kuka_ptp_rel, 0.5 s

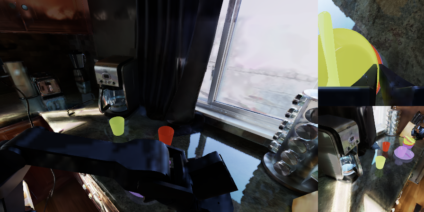R joints -51 113 101 -47 -11 12, 343 -364 95, 48 -27 -83, -79 -55 -27, 0. Camera 139 -385 478, 68 57 -47, 65 -76 2

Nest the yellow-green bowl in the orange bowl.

PTP_REL {A1 -0.01, A2 0.02, A3 -4.43, A4 4.46, A5 0.00, A6 0.00}
GRIP(0.0)
